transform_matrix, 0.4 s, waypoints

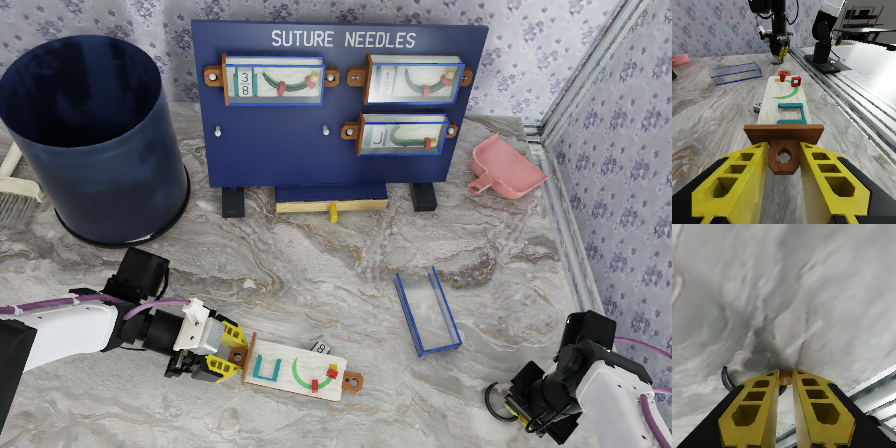R 155 -387 12, 1 -1 -100, -76 -65 0, 11. L 235 56 57, -21 -92 -34, -97 22 1, 28. Camera -1 2 841, 51 -11 -85, -4 -99 11
right matrix: 0.651 -0.759 0.013 0.155 -0.759 -0.651 -0.008 -0.387 0.015 -0.005 -1.000 0.012; gripper: 0.011
left matrix: -0.067 -0.975 -0.212 0.235 -0.330 0.222 -0.918 0.056 0.942 0.009 -0.336 0.057; gripper: 0.028

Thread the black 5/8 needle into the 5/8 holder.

right matrix: 0.645 -0.764 -0.018 0.148 -0.764 -0.645 0.008 -0.383 -0.018 0.009 -1.000 0.031; gripper: 0.000
left matrix: -0.023 -0.962 -0.271 0.228 -0.348 0.262 -0.900 0.053 0.937 0.074 -0.341 0.065; gripper: 0.014
